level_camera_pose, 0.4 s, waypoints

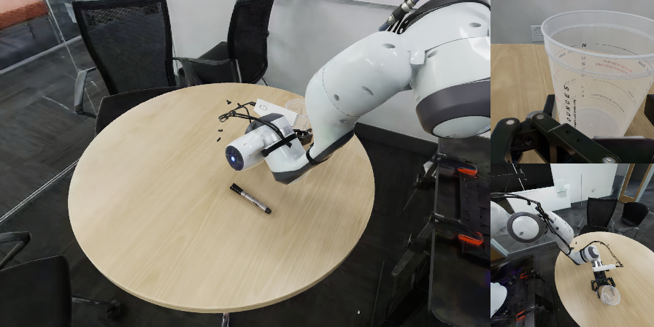R 172 618 793, 60 28 75, 79 -2 -62, 88. Camera 658, -1 71 71, 100 1 0
R543655448560528575579498438088

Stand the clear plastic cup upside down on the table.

R544656451557529577580500440089
